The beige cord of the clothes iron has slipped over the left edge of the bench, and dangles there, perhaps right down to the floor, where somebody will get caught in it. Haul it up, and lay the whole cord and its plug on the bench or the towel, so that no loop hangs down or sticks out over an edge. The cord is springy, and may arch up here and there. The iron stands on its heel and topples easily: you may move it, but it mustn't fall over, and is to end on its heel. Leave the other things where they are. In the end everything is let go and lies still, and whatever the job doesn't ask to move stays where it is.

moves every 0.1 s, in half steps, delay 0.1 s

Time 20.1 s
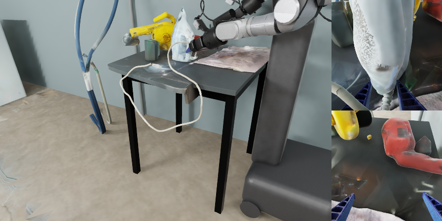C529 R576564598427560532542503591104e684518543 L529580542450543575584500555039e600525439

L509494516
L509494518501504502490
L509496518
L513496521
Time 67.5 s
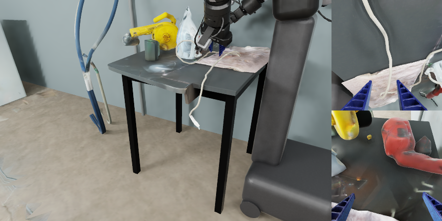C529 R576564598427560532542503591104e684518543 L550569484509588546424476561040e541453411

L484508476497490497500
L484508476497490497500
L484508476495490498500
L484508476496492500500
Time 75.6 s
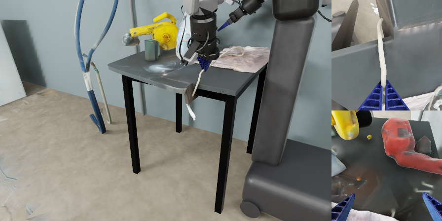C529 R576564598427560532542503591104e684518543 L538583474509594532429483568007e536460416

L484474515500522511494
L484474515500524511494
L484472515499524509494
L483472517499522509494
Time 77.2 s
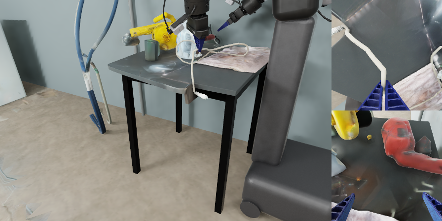C529 R576564598427560532542503591104e684518543 L533566487506597525465478591007e533454420

L485486521502502506494
L484482524500502506494
L480480530502502506494
L480480530e495510504
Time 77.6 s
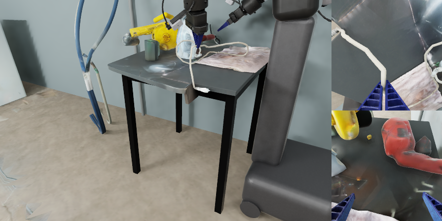C529 R576564598427560532542503591104e684518543 L532563491505597525467478592007e532454421

L479480528500500506494e495510504
L479482528500500506494
L483482526
L482482524502500506494
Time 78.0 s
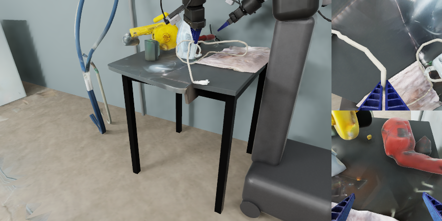C529 R576564598427560532542503591104e684518543 L530560495503597525468477592007e531455423

L481484523
L482484524500500504494
L480482525500500504494
L479480528
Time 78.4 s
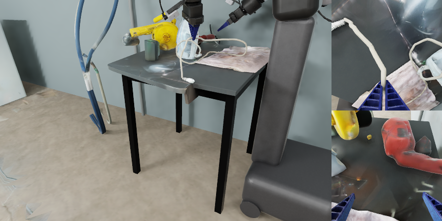C529 R576564598427560532542503591104e684518543 L528557500502597525469477592007e530456425

L480482525500500506494
L478482526500500506494
L481482527
L482484524501500504494
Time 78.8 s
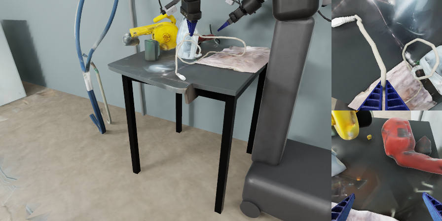C529 R576564598427560532542503591104e684518543 L526554504500597524471477593007e528456428

L481484523
L481482523500500506494
L479480528500500506494
L481480527
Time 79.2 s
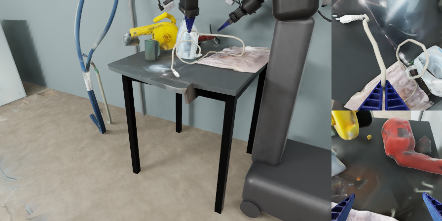C529 R576564598427560532542503591104e684518543 L524551509498597524472476593007e526456431

L481480527502500506494
L480482525502500506494
L481482527
L484486519500498504494
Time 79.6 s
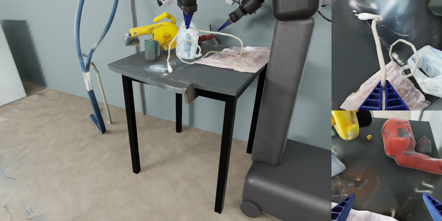C529 R576564598427560532542503591104e684518543 L522548513497597524473476593007e525457434

L484484519
L483482522501500504494
L479480528502502506494
L481484523
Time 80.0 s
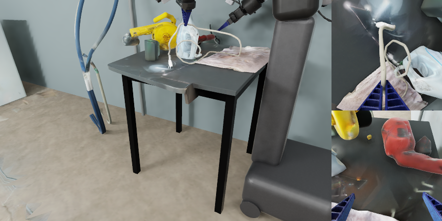C529 R576564598427560532542503591104e684518543 L520546517495597524474476594007e524457437

L486490514
L489494504
L490496502
L490496502
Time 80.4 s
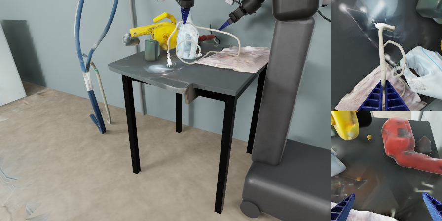C529 R576564598427560532542503591104e684518543 L519544519494597524476475594007e523457439

L490496502
L491496504
L493496503
L496498501
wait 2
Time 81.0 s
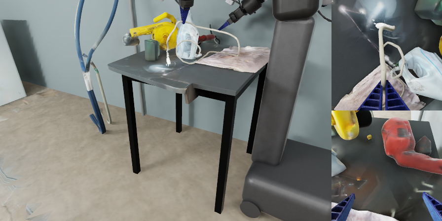C529 R576564598427560532542503591104e684518543 L519544520494597525475475593007e523457439

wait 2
L500510494503500501494
L501520487504500500494
L506528478504502499494
L506528478504502499494
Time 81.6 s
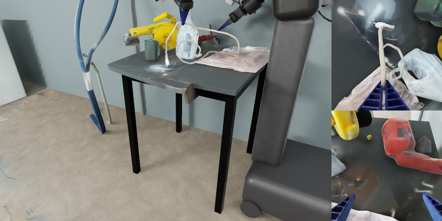C529 R576564598427560532542503591104e684518543 L518546519493596527475472593007e524457437

L506524483
L506524483504502499494
L507526480504502500494
L507530475504502500494
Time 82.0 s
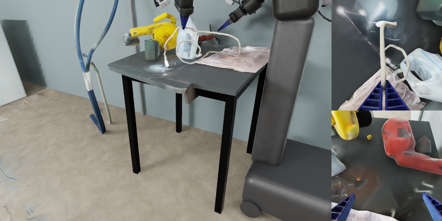C529 R576564598427560532542503591104e684518543 L518550516493595531477468592007e526458433

L509530479
L506530478504502499494
L506528478504502499494
L507530475504502499494
